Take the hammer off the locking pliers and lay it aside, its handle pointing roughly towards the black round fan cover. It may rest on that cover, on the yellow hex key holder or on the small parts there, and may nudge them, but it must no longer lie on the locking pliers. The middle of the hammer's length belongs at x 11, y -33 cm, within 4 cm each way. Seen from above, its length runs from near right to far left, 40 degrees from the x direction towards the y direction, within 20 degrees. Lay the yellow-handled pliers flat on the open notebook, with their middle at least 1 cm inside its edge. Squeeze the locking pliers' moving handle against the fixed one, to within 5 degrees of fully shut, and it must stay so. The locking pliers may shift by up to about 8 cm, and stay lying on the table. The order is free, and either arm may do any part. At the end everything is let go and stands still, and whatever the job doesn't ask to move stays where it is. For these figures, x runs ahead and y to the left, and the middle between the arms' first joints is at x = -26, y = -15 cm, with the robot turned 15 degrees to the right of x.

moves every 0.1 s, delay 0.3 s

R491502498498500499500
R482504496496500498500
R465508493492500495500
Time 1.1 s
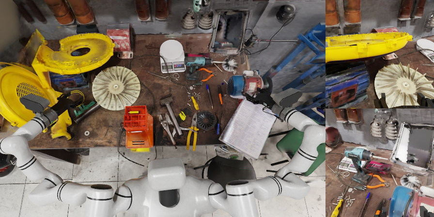C571 R601722351464559572590502543062e616707252 L397720344530557577594496467062e391707245

R453511491489500493500
R445510490489498492500
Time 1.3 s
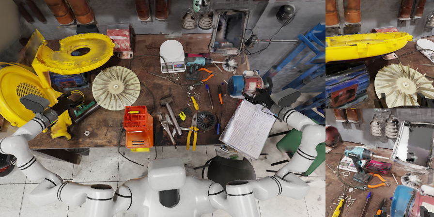C571 R598723350465562570590503543062e616707252 L397720344530557577594496467062e391707245

R445509490489499492500
R444509490489499492494
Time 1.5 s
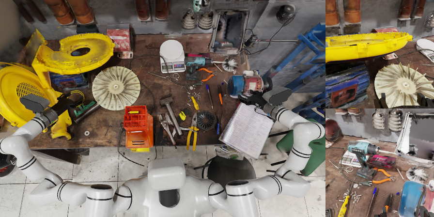C571 R588726348468569564591504541062e616705256 L397720344530557577594496467062e391707245

R443509491489498492494
R443511491489498492494
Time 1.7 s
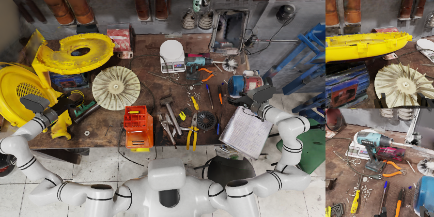C571 R576730346471577557592504540062e615702262 L397720344530557577594496467062e391707245

R443512491490498492500
R442515491490498493495
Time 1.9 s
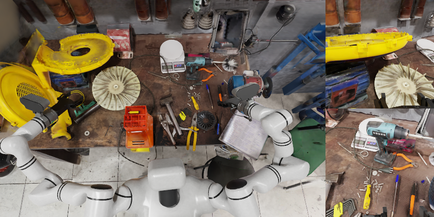C571 R565733343476584549592504539058e611698272 L397720344530557577594496467062e391707245

R442517491489499494500
R442520490488499494494
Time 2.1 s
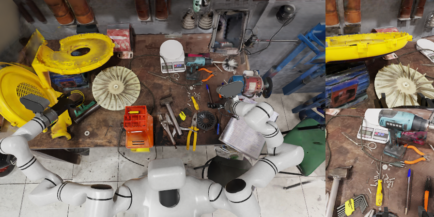C571 R553736341481589542592502539056e604695283 L397720344530557577594496467062e391707245

R442522489488499494500
R446523489489499494494
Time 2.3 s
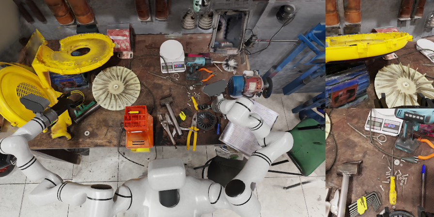C571 R542740340485593534592501538053e594693292 L397720344530557577594496467062e391707245

R449524489490499495500e445494513
R461519492492499496500e458494507
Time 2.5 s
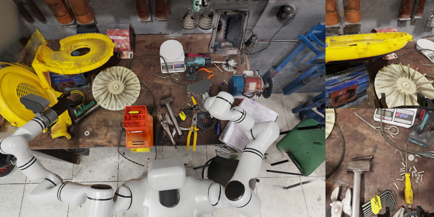C571 R531745338489596525593501538049e582692298 L397720344530557577594496467062e391707245

R472512494495499498500
R486506497
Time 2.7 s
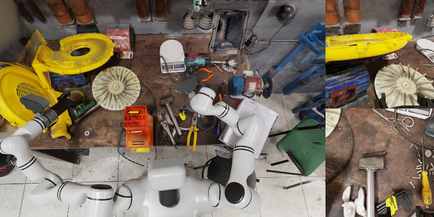C571 R521751336493598518593500538046e571691301 L397720344530557577594496467062e391707245

R495502499
hold
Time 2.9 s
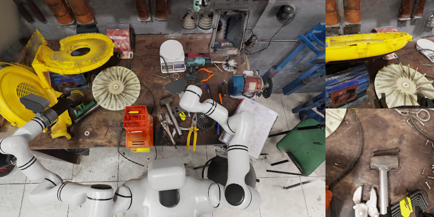C571 R516753335494599514592500538046e566690302 L397720344530557577594496467062e391707245

hold
hold
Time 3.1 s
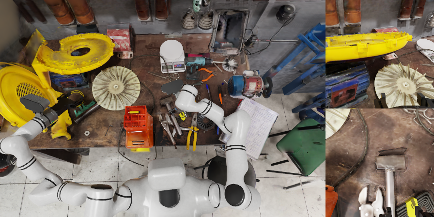C571 R514754335494599513592500539046e563690303 L397720344530557577594496467062e391707245

R493507506504500502500
R485514512509500504500
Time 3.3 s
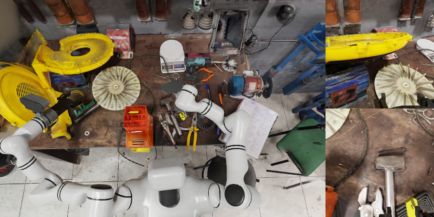C571 R514754335494599513592500539046e563690302 L397720344530557577594496467062e391707245

R481521514511500505500
R479525516511499505500
R485525512507499503500
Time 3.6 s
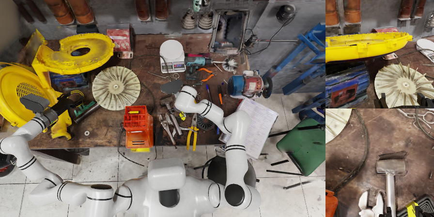C571 R511756338492598520592500538046e564693302 L397720344530557577594496467062e391707245

R491523507503500502500
R496521506
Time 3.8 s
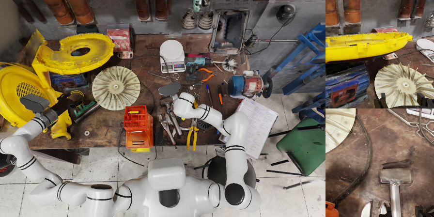C571 R507761342489595529592499539046e564697301 L397720344530557577594496467062e391707245

R498520505
R499512502500500500460
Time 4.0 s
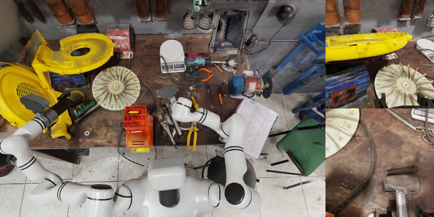C571 R505765344487594531592499539046e564700300 L397720344530557577594496467062e391707245

R500504500500500500460
R500501500500500500469
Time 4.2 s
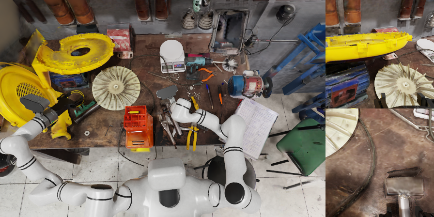C571 R504769345487594531592499539046e563702299 L397720344530557577594496467062e391707245

R500501499500500500479
R500500499500500500479
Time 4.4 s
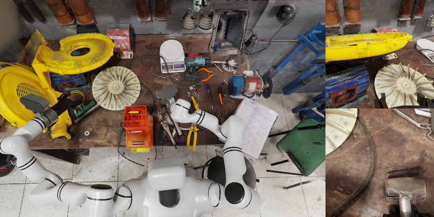C571 R505770345488594532592499539022e563702299 L397720344530557577594496467062e391707245

R500500499499500500479
R500490500
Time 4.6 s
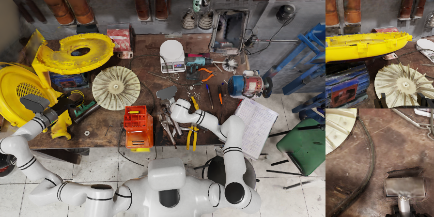C571 R505770345488594532592499539022e563702299 L397720344530557577594496467062e391707245

R500481500
R499473502
R498470504
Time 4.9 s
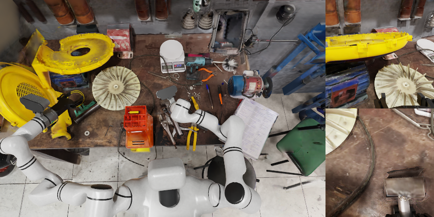C571 R505770344488595530592499539022e563702299 L397720344530557577594496467062e391707245

R498481503
R498491504
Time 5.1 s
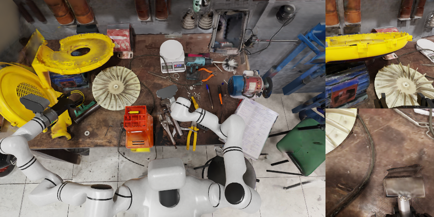C571 R505766344488595529592499539022e563699300 L397720344530557577594496467062e391707245

R498496503
R498496503
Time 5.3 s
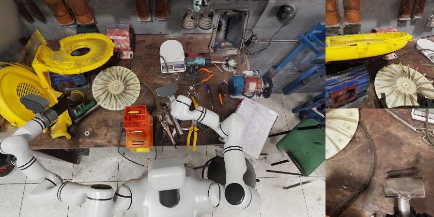C571 R505762344488595530592499539022e562698301 L397720344530557577594496467062e391707245

R499496502
R499496502
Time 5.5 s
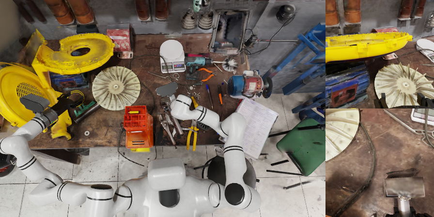C571 R505762344488595530592499539022e562697301 L397720344530557577594496467062e391707245

R499497502
R499498502
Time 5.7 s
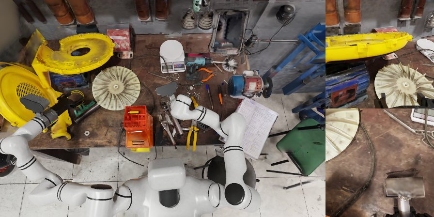C571 R505762345488595530592499539022e562697301 L397720344530557577594496467062e391707245

hold
hold
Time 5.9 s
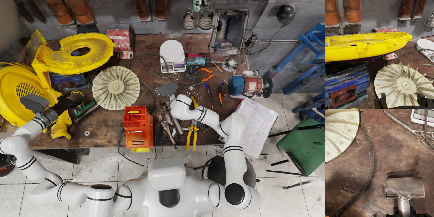C571 R505761345488595530592499539022e562697301 L397720344530557577594496467062e391707245

hold
hold
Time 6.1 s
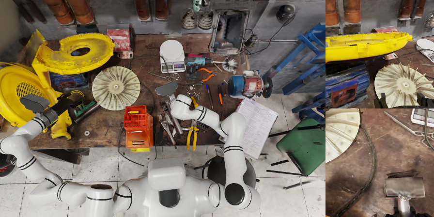C571 R505761345488595530592499539022e562697301 L397720344530557577594496467062e391707245

R501501501500496500490
R503501501500491500490
R506503500499484500490
R508503500498479499490
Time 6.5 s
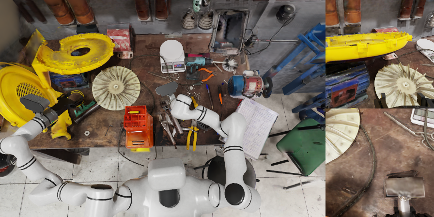C571 R504761345487594531591499542022e563697301 L397720344530557577594496467062e391707245

R509504501498478499490
R510505502498478499490
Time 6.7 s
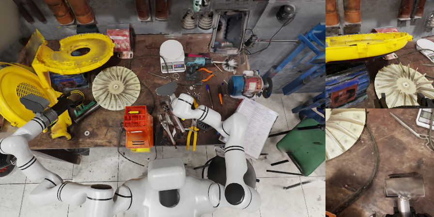C571 R505761345484594528585498553022e565697301 L397720344530557577594496467062e391707245

R508505501497483500490
R506505501498488500490
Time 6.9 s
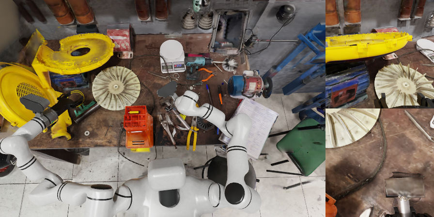C571 R507762346480595524574498568022e568696301 L397720344530557577594496467062e391707245

R503505500499491500490
R502505498498493500490
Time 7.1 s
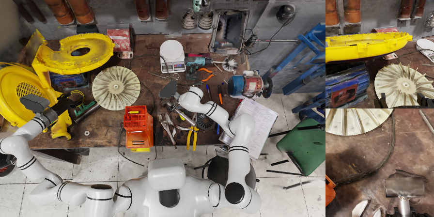C571 R509763346478595520563498578022e570696300 L397720344530557577594496467062e391707245

R502509498498495500490
R502512499499496500490
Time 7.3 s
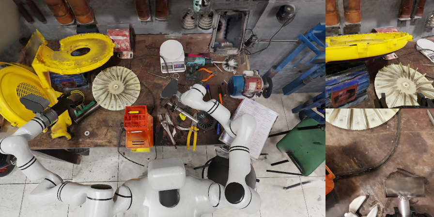C571 R509763347477596518557498582022e571696300 L397720344530557577594496467062e391707245

R500516498499497500490
R500518497
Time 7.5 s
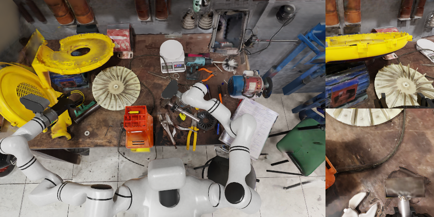C571 R510764347476596517554499584022e571696300 L397720344530557577594496467062e391707245

R499511497499500501520
R499505497499500501520
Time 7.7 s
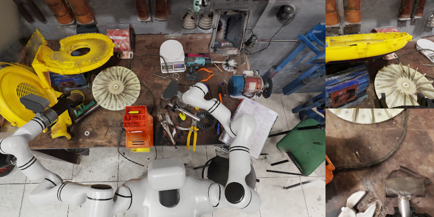C571 R510767347476596516552499586022e571697300 L397720344530557577594496467062e391707245

R499502497499500500516
R502503496
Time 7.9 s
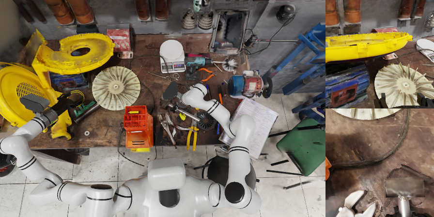C571 R510769347476596516552499586023e571698300 L397720344530557577594496467062e391707245

R502503496
R501504496
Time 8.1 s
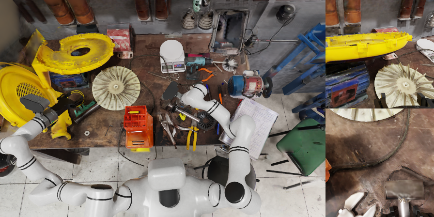C571 R510769347475595516552499586040e571698300 L397720344530557577594496467062e391707245

R501503497
R501502497
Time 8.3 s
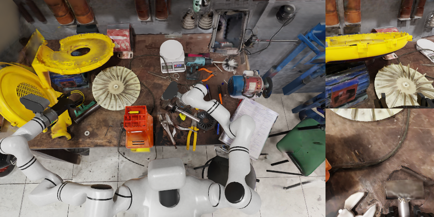C571 R510769347475596516552499586040e571698300 L397720344530557577594496467062e391707245

R501501498
hold
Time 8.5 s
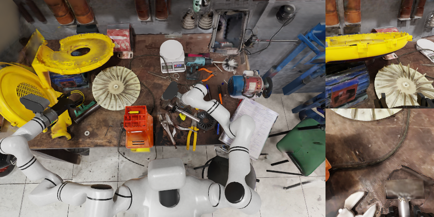C571 R510770347475596516552499586040e571698300 L397720344530557577594496467062e391707245

hold
hold
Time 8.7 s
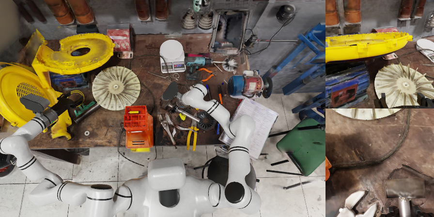C571 R510770347476596515552499586040e571698300 L397720344530557577594496467062e391707245

R502489499
R504477498
R509464491499498499500
R514458482496497498500
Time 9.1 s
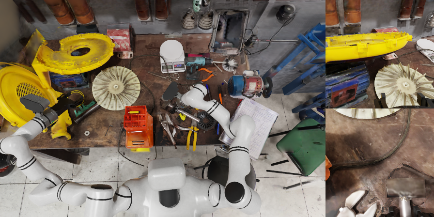C571 R511769345476596514552500586040e572698300 L397720344530557577594496467062e391707245

R523473464490494496512
R530491449485491493511
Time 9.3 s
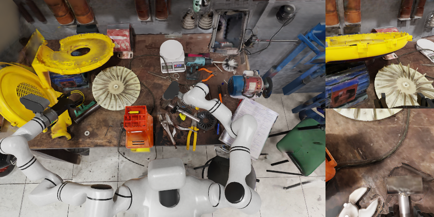C571 R512762343476596513551501586040e573694300 L397720344530557577594496467062e391707245

R532500443483490492515
R530500445483491493509
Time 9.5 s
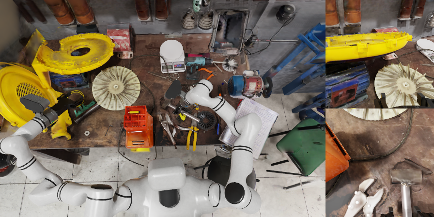C571 R516756336478597505547506588044e575691301 L397720344530557577594496467062e391707245

R523501458487493495509
R516501471491495496505
